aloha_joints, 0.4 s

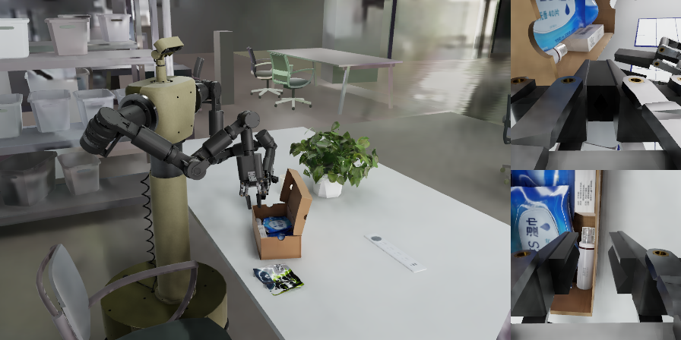R joints -41 115 57 -70 -1 120 100, 414 -53 141, 16 -12 -98, -87 -49 -8, 26. L joints -91 -94 104 -110 -58 76 -30, 410 67 134, 20 -92 -32, 7 -31 95, 0. Camera 990 -1614 895, -32 88 -34, 94 34 0
[-1.592, -1.645, 1.809, -1.923, -1.020, 1.331, -0.522, 0.00, -0.718, 2.015, 0.995, -1.216, -0.018, 2.096, 1.750, 0.34]

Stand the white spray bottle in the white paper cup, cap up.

[-1.592, -1.643, 1.811, -1.923, -1.021, 1.329, -0.523, 0.00, -0.696, 2.001, 0.966, -1.203, 0.066, 2.081, 1.870, 0.35]
